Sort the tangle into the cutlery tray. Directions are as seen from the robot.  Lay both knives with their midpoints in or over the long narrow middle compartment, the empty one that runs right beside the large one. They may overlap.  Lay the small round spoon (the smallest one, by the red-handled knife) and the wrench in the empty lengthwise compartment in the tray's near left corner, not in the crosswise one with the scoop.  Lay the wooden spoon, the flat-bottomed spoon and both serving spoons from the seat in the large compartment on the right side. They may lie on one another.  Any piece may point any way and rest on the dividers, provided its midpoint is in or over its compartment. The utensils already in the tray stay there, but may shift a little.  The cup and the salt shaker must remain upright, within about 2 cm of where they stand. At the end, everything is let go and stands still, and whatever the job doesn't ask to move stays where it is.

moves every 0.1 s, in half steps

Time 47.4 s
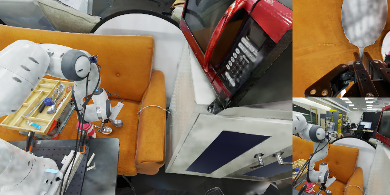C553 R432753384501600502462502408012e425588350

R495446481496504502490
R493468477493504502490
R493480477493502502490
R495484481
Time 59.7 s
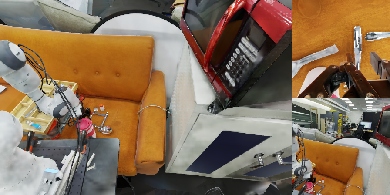C553 R393755381517598494537500593035e363590350

R504508501500496500500
R506512499
R508516499500494500500
R510522500
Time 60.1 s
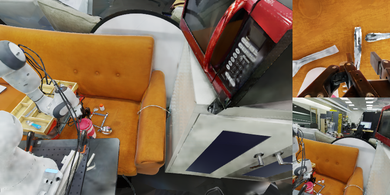C553 R392755381517598493536500593035e363590350

R510526500
R512532502
R510536503
R509536505
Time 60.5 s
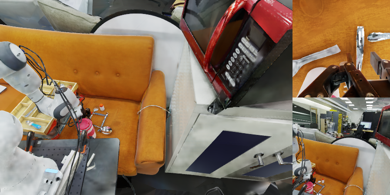C553 R393757380517598493535501594035e363591350

R509538508
R508538509
R508536509
R508536509
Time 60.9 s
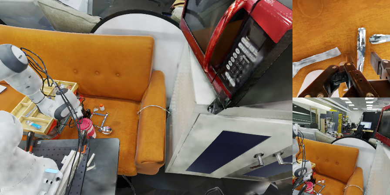C553 R393759380517598493535501594035e363594350

R508534509
R506534508
R508534506
R508536506
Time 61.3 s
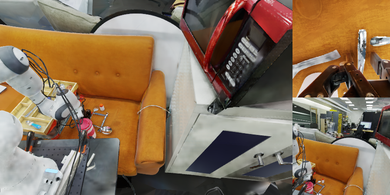C553 R393761380517598493534501594035e363595350

R508536506
R508536506
R508536506
R508536506
